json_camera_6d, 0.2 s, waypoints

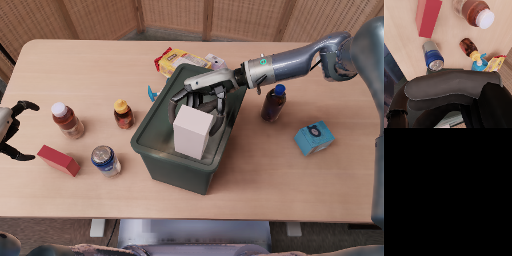R 2 -6 594, -33 88 -34, -94 -29 16, 73, tips -32 81 124, -47 144 133, -46 75 91, -54 66 71, -70 67 55. L -371 12 673, 47 14 87, 1 -99 15, 100, tips -2 66 138, 8 157 138, 18 75 88, 38 80 89, 57 85 83. Camera 860, 0 -48 -87
{"right": {"position": [0.002, -0.006, 0.594], "rotation": [-0.042, -0.374, -0.926, -0.944, -0.288, 0.159], "gripper": 0.073, "thumb": [-0.032, 0.081, 0.124], "index": [-0.047, 0.144, 0.133], "middle": [-0.046, 0.075, 0.091], "ring": [-0.054, 0.066, 0.071], "little": [-0.070, 0.067, 0.055]}, "left": {"position": [-0.371, 0.012, 0.673], "rotation": [-0.881, 0.057, 0.470, 0.014, -0.989, 0.147], "gripper": 0.100, "thumb": [-0.002, 0.066, 0.138], "index": [0.008, 0.157, 0.138], "middle": [0.018, 0.075, 0.088], "ring": [0.038, 0.080, 0.089], "little": [0.057, 0.085, 0.083]}}

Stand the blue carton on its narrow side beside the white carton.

{"right": {"position": [0.002, -0.019, 0.568], "rotation": [-0.043, -0.375, -0.926, -0.945, -0.284, 0.159], "gripper": 0.080, "thumb": [-0.032, 0.082, 0.124], "index": [-0.047, 0.144, 0.133], "middle": [-0.046, 0.075, 0.091], "ring": [-0.054, 0.066, 0.071], "little": [-0.070, 0.067, 0.055]}, "left": {"position": [-0.371, 0.012, 0.673], "rotation": [-0.881, 0.057, 0.470, 0.014, -0.989, 0.147], "gripper": 0.100, "thumb": [-0.002, 0.066, 0.138], "index": [0.008, 0.157, 0.138], "middle": [0.018, 0.075, 0.088], "ring": [0.038, 0.080, 0.089], "little": [0.057, 0.085, 0.083]}}
